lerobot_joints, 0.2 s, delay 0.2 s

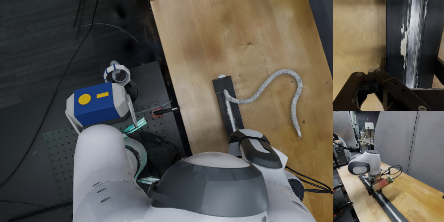R joints -14 22 -2 -148 6 170 -112, 409 -126 18, 0 0 -100, -100 0 0, 69. Camera 181 98 900, -1 4 -100, 97 -24 -2
{"j1.pos": -14.5, "j2.pos": 22.2, "j3.pos": -1.8, "j4.pos": -147.5, "j5.pos": 5.6, "j6.pos": 170.1, "j7.pos": -112.4, "grip.pos": 78}

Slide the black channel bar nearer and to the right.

{"j1.pos": -14.5, "j2.pos": 23.3, "j3.pos": -1.9, "j4.pos": -146.5, "j5.pos": 5.1, "j6.pos": 170.6, "j7.pos": -112.8, "grip.pos": 32}
